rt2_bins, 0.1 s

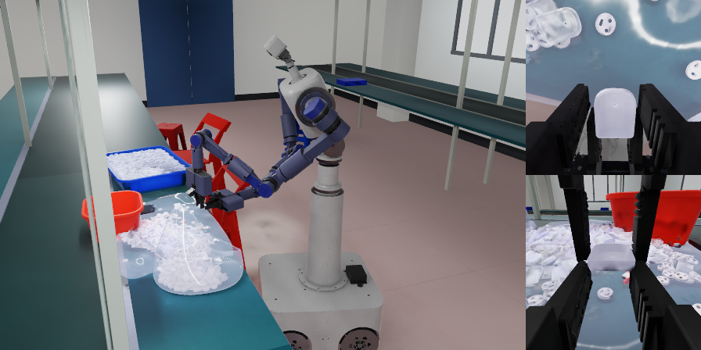R 544 224 62, 84 54 0, 54 -84 1, 21. L 568 239 78, 0 0 -100, 53 -85 -1, 28. Base. Camera 430 2064 872, -7 -94 -34, -100 7 0

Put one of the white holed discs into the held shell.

0 128 128 128 128 128 128 255 127 129 130 128 129 128 170 128 128 128
